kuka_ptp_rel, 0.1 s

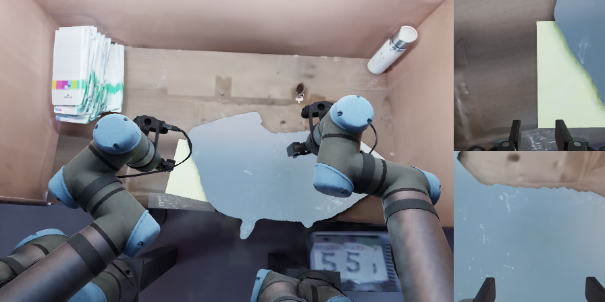R joints 76 -92 126 -123 -90 -24, 425 -270 111, 0 0 -100, 17 -98 0, 88. L joints 50 -101 130 -118 -90 -31, 358 177 134, 0 0 -100, -16 -99 0, 37. Camera 221 -50 916, 24 3 -97, 5 -100 -2

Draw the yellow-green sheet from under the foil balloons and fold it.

R: PTP_REL {A1 -0.03, A2 1.92, A3 1.38, A4 -3.26, A5 0.00, A6 -0.03}
L: PTP_REL {A1 0.33, A2 3.16, A3 0.96, A4 -4.07, A5 0.01, A6 0.32}
L: GRIP(36.4)
